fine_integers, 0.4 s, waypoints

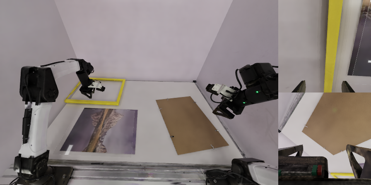R 247 -380 230, 48 5 -88, -67 66 -33, 90. L 461 355 84, 4 -3 -100, -100 1 -4, 51. Camera -89 6 590, 76 0 -66, 2 -100 1
24732,-37997,22954,-11117,24162,-2235,9041,46121,35496,8418,-22059,22253,-736,5096

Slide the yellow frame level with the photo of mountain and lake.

24720,-37970,22903,-11144,24095,-2246,9138,45090,37242,5865,-22116,22415,171,5048
